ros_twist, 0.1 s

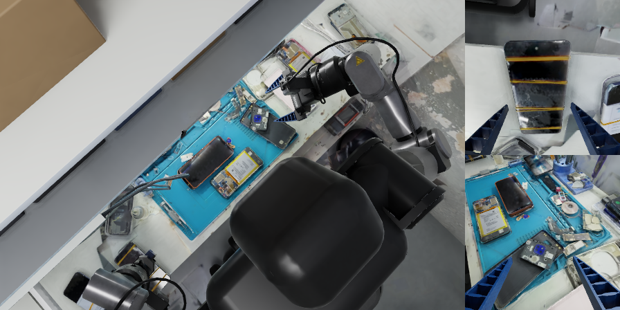R 279 -279 90, 35 66 -67, 88 -47 0, 87. L 208 337 40, 5 6 -100, -10 99 5, 88. Camera 152 15 1051, 11 -10 -99, -69 -72 0

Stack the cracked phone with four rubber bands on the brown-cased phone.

right_twist: {linear: {x: 0.000, y: 0.000, z: 0.000}, angular: {x: 0.00, y: 0.00, z: 0.00}}
right_gripper: {position: 0.086}
left_twist: {linear: {x: 0.007, y: 0.008, z: -0.012}, angular: {x: 0.00, y: 0.00, z: 0.00}}
left_gripper: {position: 0.089}
